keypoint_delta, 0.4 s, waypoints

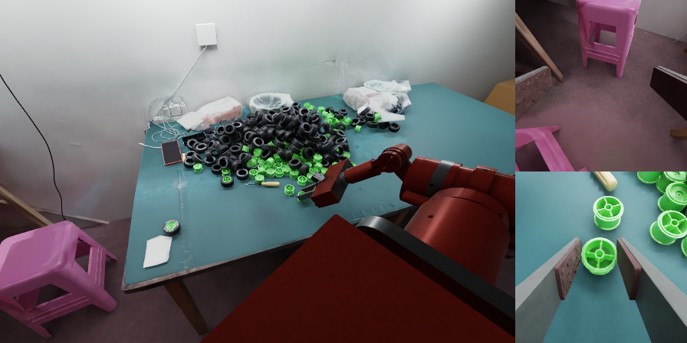R 157 578 524, -53 77 35, 54 -1 84, 32. L -636 734 36, -52 65 55, 73 1 68, 94. Base. Head -42 42. Camera 611, 0 67 74, 100 0 0

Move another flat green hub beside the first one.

R500502500482501472518499528 L500501499500498501500498502 B500500500 E500500
